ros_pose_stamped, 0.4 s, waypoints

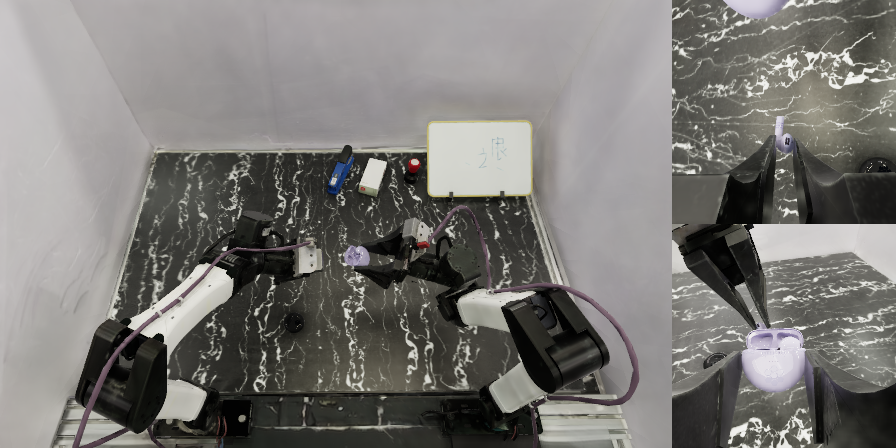R 290 -35 193, 25 96 12, 97 -26 1, 50. L 293 81 134, 20 -81 -55, -95 -3 -30, 13. Camera -123 31 975, 53 -1 -84, -1 -100 0
right_pose: {position: {x: 0.2902, y: -0.0349, z: 0.1932}, orientation: {x: -0.525, y: -0.408, z: -0.594, w: 0.453}}
right_gripper: {position: 0.0496}
left_pose: {position: {x: 0.2931, y: 0.0812, z: 0.1342}, orientation: {x: 0.582, y: -0.659, z: 0.421, w: 0.223}}
left_gripper: {position: 0.0131}

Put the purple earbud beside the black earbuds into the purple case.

right_pose: {position: {x: 0.2902, y: -0.0349, z: 0.1931}, orientation: {x: -0.524, y: -0.408, z: -0.595, w: 0.453}}
right_gripper: {position: 0.0383}
left_pose: {position: {x: 0.2832, y: 0.0783, z: 0.2028}, orientation: {x: 0.507, y: -0.768, z: 0.360, w: 0.154}}
left_gripper: {position: 0.0080}
